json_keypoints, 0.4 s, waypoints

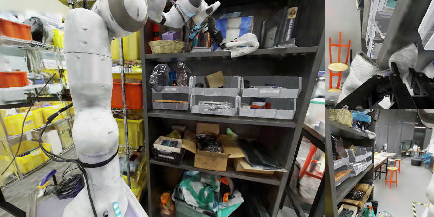R 676 -51 792, 48 -41 -78, 74 67 9, 17. Camera -95 -414 672, 64 71 -28, 74 -67 -1
{"arm": {"points": [618.5, -0.8, 885.3, 662.2, -62.8, 790.6, 689.2, -38.2, 794.0]}}

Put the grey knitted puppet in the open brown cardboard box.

{"arm": {"points": [608.8, -10.8, 918.2, 657.3, -67.4, 823.6, 672.0, -54.0, 825.2]}}
